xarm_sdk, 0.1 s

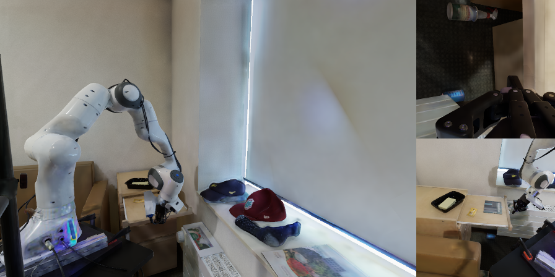R 412 -94 -40, 14 51 -85, 59 64 48, 0. Camera -366 -812 543, 88 46 -13, 47 -88 1
arm.set_servo_cartesian([412.0, -94.3, -40.1, 150.5, -12.2, 144.1])
arm.set_gripper_position(1)

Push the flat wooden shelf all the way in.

arm.set_servo_cartesian([435.9, -70.3, -43.6, 146.6, -11.8, 143.8])
arm.set_gripper_position(0)
